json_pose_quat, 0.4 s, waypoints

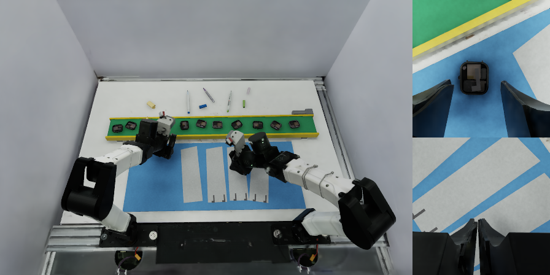R 235 -72 92, 35 66 -66, 82 -56 -13, 0. L 343 198 43, 59 -29 -76, -42 -91 2, 59. Camera -162 26 962, 52 0 -86, -1 -100 -1
{"right": {"position": [0.235, -0.072, 0.092], "rotation": [0.243, -0.818, -0.401, -0.333], "gripper": 0.000}, "left": {"position": [0.343, 0.198, 0.043], "rotation": [0.086, 0.915, -0.200, 0.338], "gripper": 0.059}}

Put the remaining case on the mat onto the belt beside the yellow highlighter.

{"right": {"rotation": [0.242, -0.818, -0.400, -0.334]}, "left": {"position": [0.351, 0.196, 0.044], "rotation": [0.089, 0.903, -0.210, 0.363], "gripper": 0.060}}
